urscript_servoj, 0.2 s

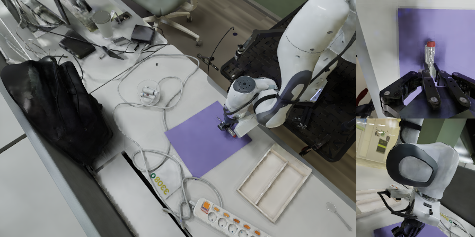R joints -3 22 -5 -153 26 173 62, 378 -95 23, -2 2 -100, 99 -12 -2, 14. Camera 835 95 983, -29 -35 -89, -75 66 -1
servoj([-0.0597, 0.3776, -0.0905, -2.6636, 0.4557, 3.0130, 1.0857])
rq_move(216)

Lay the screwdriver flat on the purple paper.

servoj([-0.0630, 0.4178, -0.0871, -2.6374, 0.4613, 3.0457, 1.0932])
rq_move(255)
